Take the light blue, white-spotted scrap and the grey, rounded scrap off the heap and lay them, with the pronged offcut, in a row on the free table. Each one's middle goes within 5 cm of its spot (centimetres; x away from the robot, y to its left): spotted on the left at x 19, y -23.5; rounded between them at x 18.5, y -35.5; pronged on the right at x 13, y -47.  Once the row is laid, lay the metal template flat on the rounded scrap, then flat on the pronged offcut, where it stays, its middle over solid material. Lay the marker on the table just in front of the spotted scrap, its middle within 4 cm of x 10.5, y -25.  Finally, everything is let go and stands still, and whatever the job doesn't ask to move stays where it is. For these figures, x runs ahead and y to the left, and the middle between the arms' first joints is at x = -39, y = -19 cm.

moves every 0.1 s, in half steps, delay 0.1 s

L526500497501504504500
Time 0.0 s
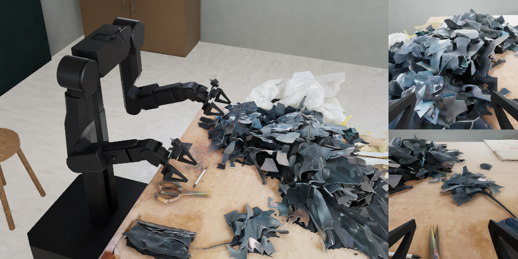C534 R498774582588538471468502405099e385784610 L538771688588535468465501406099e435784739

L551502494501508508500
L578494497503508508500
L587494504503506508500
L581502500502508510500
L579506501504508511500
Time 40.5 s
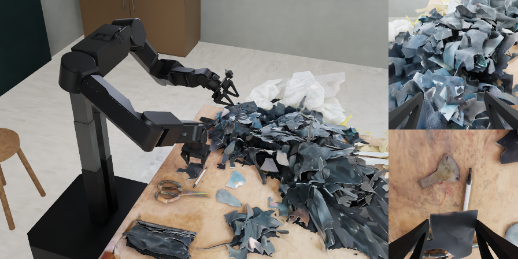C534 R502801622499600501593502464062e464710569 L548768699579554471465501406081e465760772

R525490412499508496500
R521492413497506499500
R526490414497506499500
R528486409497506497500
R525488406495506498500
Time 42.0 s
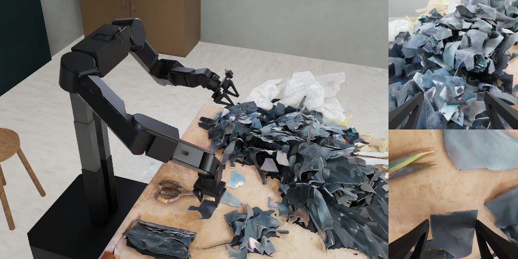C534 R515804569500600501591500458062e458708562 L548768699579554471465501406081e465760772

R502524493
R501522497
R500518500
R502514499
R501512497
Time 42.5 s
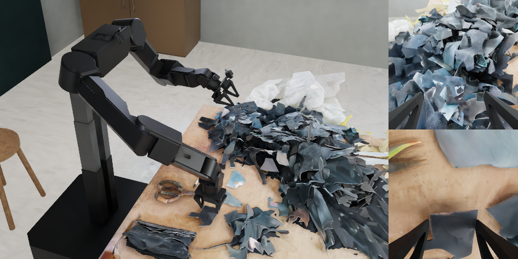C534 R515810569500600501590500457062e460711565 L548768699579554471465501406081e465760772

R499510498
R500510500
R500510500
R500506500
hold
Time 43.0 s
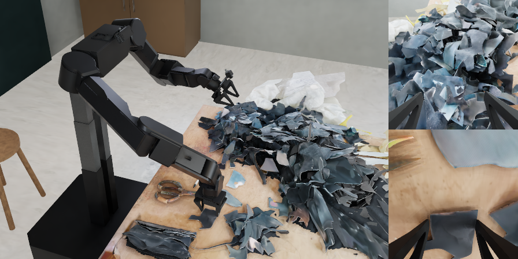C534 R515813568500600501590500457062e461713567 L548768699579554471465501406081e465760772

hold
hold
R503496501
R503496501
R503498501
R501498502
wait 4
R502498499500500500514
R502498499500500500510
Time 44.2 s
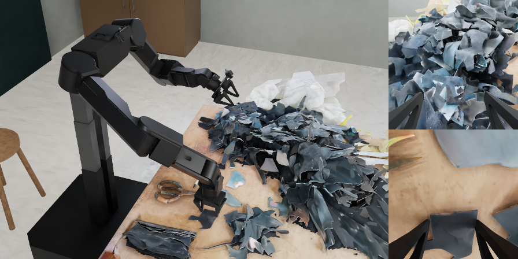C534 R515813568500600501590501457065e461713567 L548768699579554471465501406081e465760772

R502498499499500498506
hold
hold
hold
R497472503
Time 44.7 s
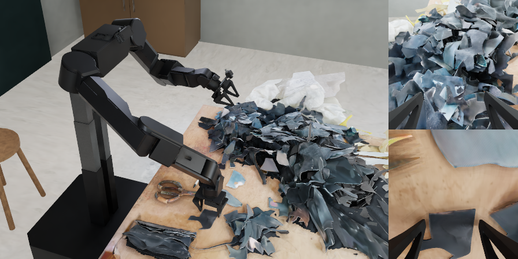C534 R515813568500600500590500457072e461713566 L548768699579554471465501406081e465760772

R496444508
R493434526502510499500
R489444540501522497500
R475470567506516498500
R469484579506512500500
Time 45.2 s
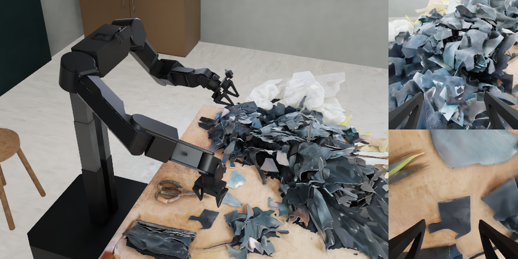C534 R515801572501600497585498447072e456707560 L548768699579554471465501406081e465760772

R471490577505518502495
R470496575505522502495
R466504574504524500492e474534486
R462506576505524502493e474538488
R461506580507522502492
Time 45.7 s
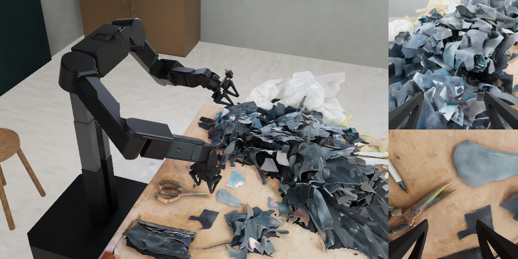C534 R509799589501600497570497428061e451710557 L548768699579553471465501406081e465760772

R468502580506522500495
R468500582506520500493
R466504583505518502495
R467504589505518502494
R471502596507518502500
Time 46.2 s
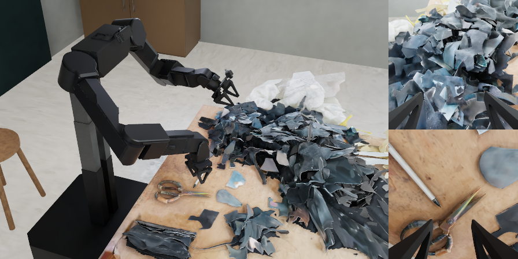C534 R504799602501600497553497415052e450716557 L548768699579553471465501406081e465760772

R471502594507520502493
R468504588507522502495
R470506586507522502493
R470506581504524500500e525530540
R474510575504518500494e528524541
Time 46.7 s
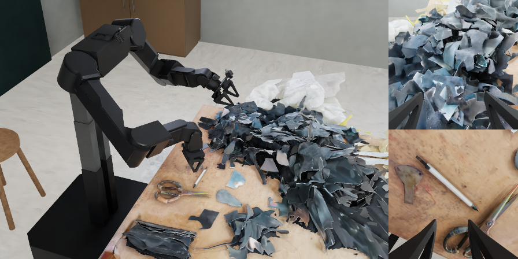C534 R499799621501600498527498404040e455724564 L548768699579553471465501406081e465760772

R474512567503506503500
R476514551503506503500
R481514535
R481514528501504504500
R486514524501506502500e511508519
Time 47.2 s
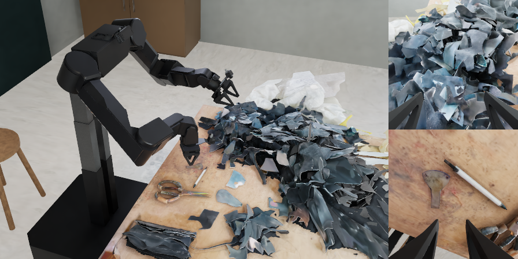C534 R496801630501600499520499402037e459728571 L548768699579553471465501406081e465760772

R485516529503504501500e511508519
R484514525
R489510521501504502500
R487512522
R484516527503504503500
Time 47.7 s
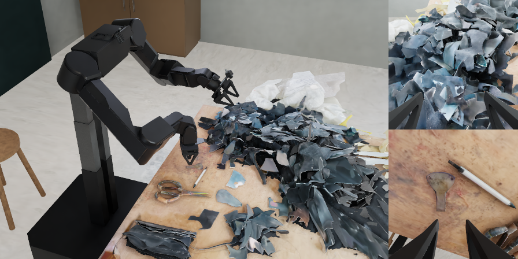C534 R495803634501600499516499401037e460729574 L548768699579553471465501406081e465760772

R488514519
R490512512
R494506507
R494504507
R494504507
R494506507
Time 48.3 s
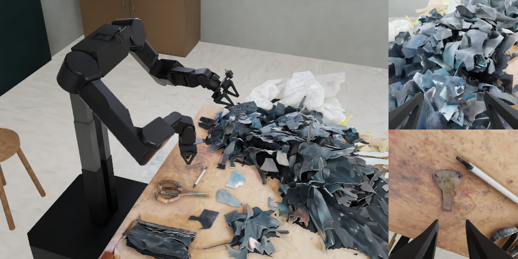C534 R494804635501600499514499401037e461731575 L548768699579553471465501406081e465760772

R496504506
R498502505
hold
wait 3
R501514504
R503528508
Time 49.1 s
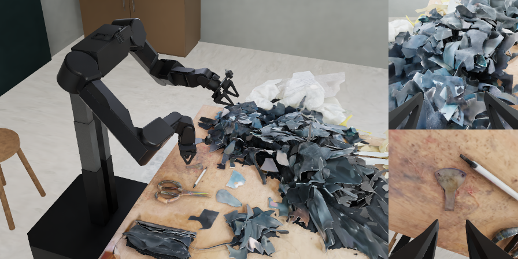C534 R493805637501600500515500401037e461732576 L548768699579553471465501406081e465760772

R500524506
R504522499
R506522493
R504524494
R500522496
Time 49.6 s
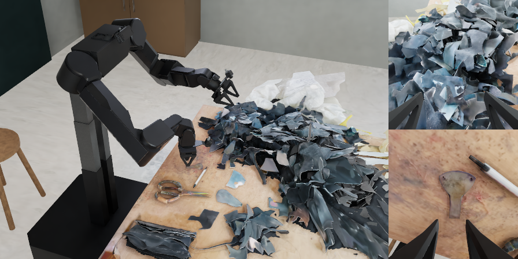C534 R493810639500600501515501401037e460735578 L548768699579553471465501406081e465760772

R502518495
R502518493
R502518493
R504516494
R504514494
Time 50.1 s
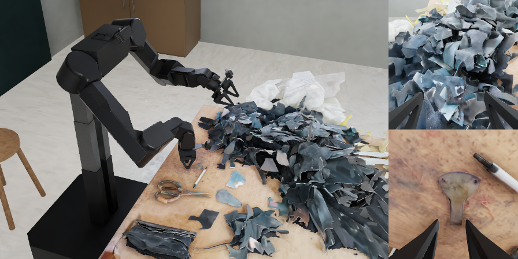C534 R493813639500600502515502401037e460737578 L548768699579553471465501406081e465760772

R502510495
R502506493
R502506493
R502506493
R502506495
R502506493
R502506493
R502506493
R502504493498502501495
R502502493498502501495
R502504493497502499492
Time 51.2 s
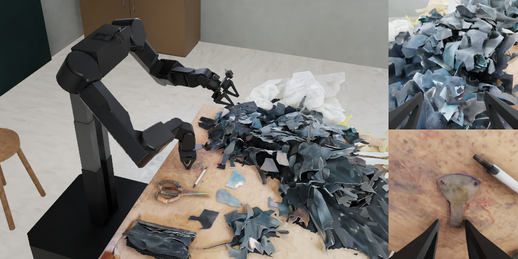C534 R493813639500600501514501401034e460737579 L548768699579553471465501406081e465760772

R501502497497500499492
R499502498498500501492
R499502498498500501492
R501502497498500501492
R501502497500500500492
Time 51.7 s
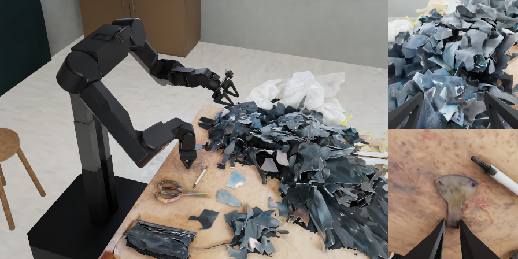C534 R494814638500600501513501401017e460737579 L548768699579553471465501406081e465760772

R499502498500498500492
R497502499500500500493
R497502497498500501495
R497502499498500501506
R500474494500498500500
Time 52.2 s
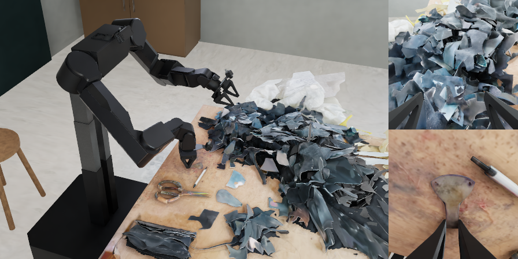C534 R494814638500600501514501401016e460737578 L548768699579553471465501406081e465760772

R503448490500494500500
R519436470499482496500
R536436448500472494500
R537456427499476496500
R535468421497480497500
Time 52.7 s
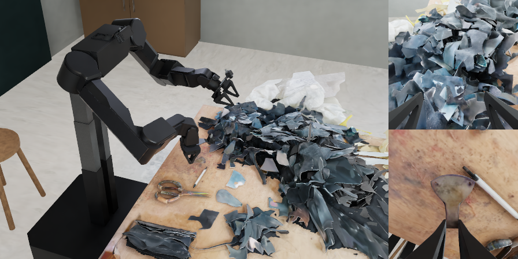C534 R498803633501600502532501405016e461727573 L548768699579553471465501406081e465760772

R534478426497478497500
R538482424496478495500
R544486416496476495500
R545490413496474495500
R549490407493476494500
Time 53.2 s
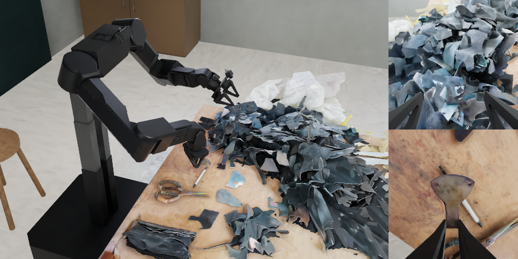C534 R504801620502600504558502419016e458718565 L548768699579553471465501406081e465760772

R549492407494478496500
R549492407496478495500
R551492407495480493500
R550492403493480494500e497480491
R550492405493476494500e501482497
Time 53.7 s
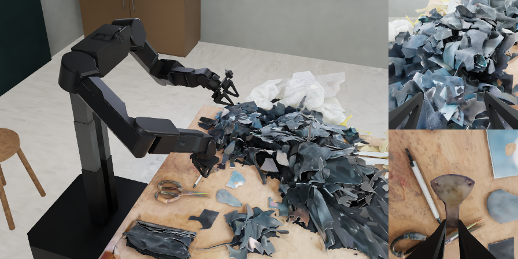C534 R513801604503600503579499439016e459711563 L548768699579553471465501406081e465760772

R549492412498476494500
R551488417497474492500
R540486447495488493500
R535492462497496497500
R529496468499490498500
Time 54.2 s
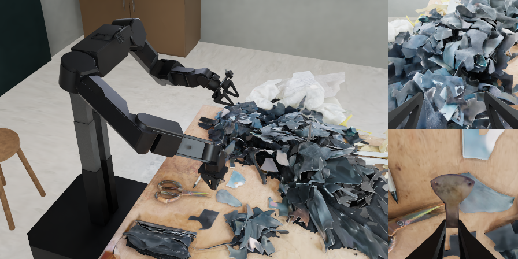C534 R519802591505600506590498456016e461709565 L548768699579553471465501406081e465760772

R535496457494492496500
R528490466
R522492473497498497500
R520496480499494496500
R521498482499494496500
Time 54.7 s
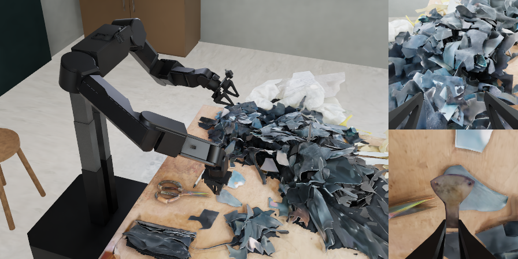C534 R523804585505600505593497463016e464709569 L548768699579553471465501406081e465760772

R518496480
R517498481497496497500
R517498481497494497500
R516498486
R517494487499498496500
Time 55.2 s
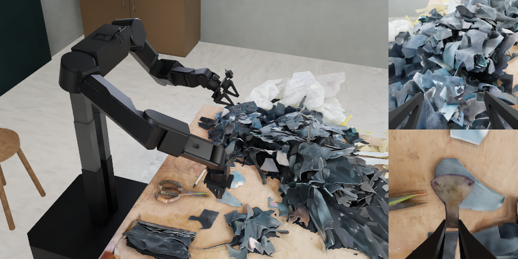C534 R525806582506600505595496468016e466709571 L548768699579553471465501406081e465760772

R512494491
R507492495
R508490497
R508492497
R508490497
R508492497
R506492498
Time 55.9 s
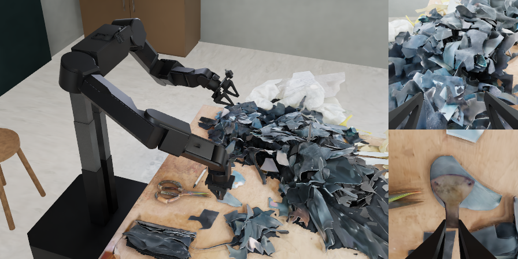C534 R526805581507600505595495468016e467709572 L548768699579553471465501406081e465760772

R504496499
hold
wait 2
R501510497
R500520496
R497520497
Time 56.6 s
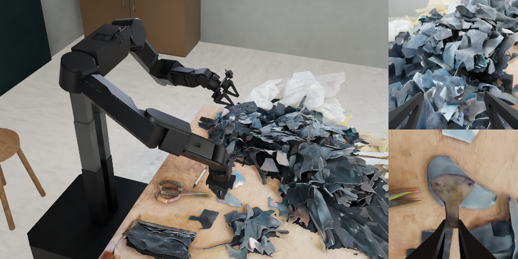C534 R528805580508600505595493468016e467709573 L548768699579553471465501406081e465760772

R494526500
R491530503
R492528501
R491526503
R494526500
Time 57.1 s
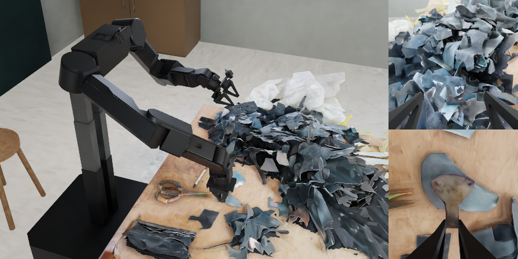C534 R528808580508600505595494468016e468711575 L548768699579553471465501406081e465760772

R492524503
R491524503
R491522505
R490518502
R492514503
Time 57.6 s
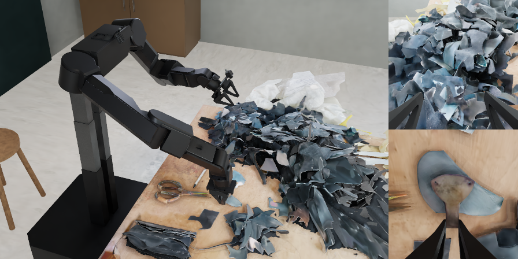C534 R528811579508600504595494468016e469713577 L548768699579553471465501406081e465760772

R492512503
R492512503
R491512505
R493510505
R497506503
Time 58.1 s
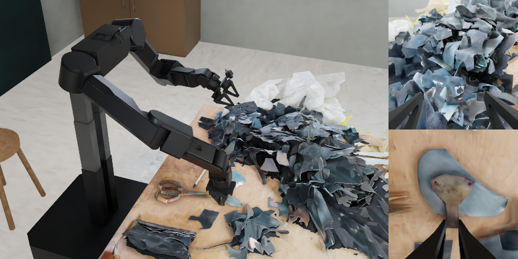C534 R527812580507600504595495468016e469713577 L548768699579553471465501406081e465760772

hold
hold
hold
hold
R499500498500502500518
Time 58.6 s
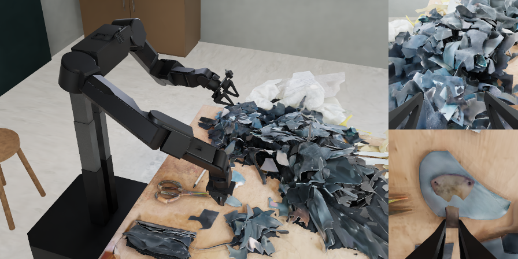C534 R527812580507600504595495468016e469714577 L548768699579553471465501406081e465760772

R499500498500502500518
R500500500501500502513
hold
hold
hold
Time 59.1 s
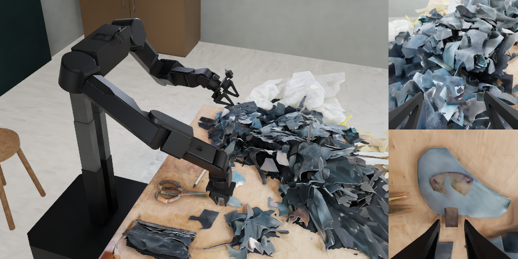C534 R527812579507600504595495468033e469714578 L548768699579553471465501406081e465760772

R500500504
R499506503
R499512503
R500510500
R499506496
R497506497
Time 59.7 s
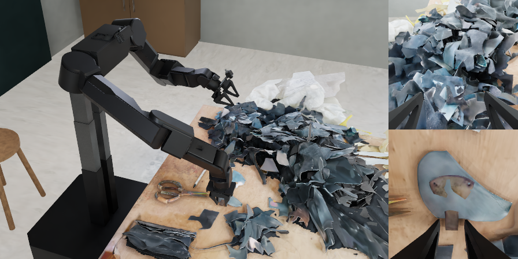C534 R527813580507600505595495468033e470714579 L548768699579553471465501406081e465760772

R497506499
R497506499
R497506499
R497506499
R497506499
R497506499
R497504499498500501495
R496504500498500501495
R498502501500500500492
R497502499501500497492
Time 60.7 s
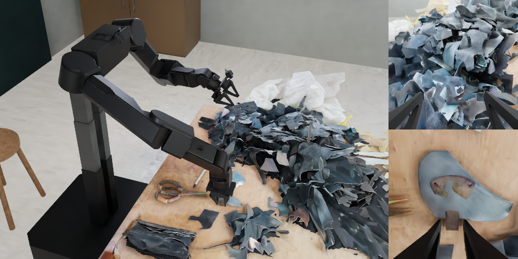C534 R527813580506600504595496468029e470714579 L548768699579553471465501406081e465760772

R497502499499502498492
R500500500500500500500
R500500500500500500500
R503500497
hold
